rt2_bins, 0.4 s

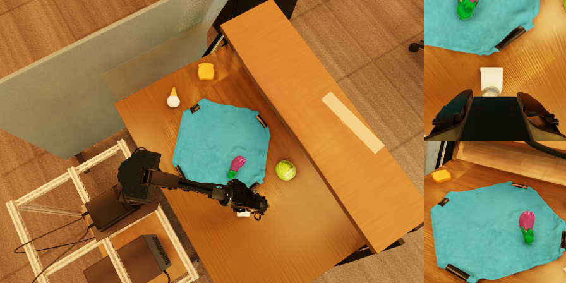R 248 -223 82, 1 0 -100, 84 -54 1, 55. Camera 126 -223 986, 15 23 -96, 84 -54 0

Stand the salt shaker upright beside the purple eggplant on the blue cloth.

0 128 128 116 127 127 128 186
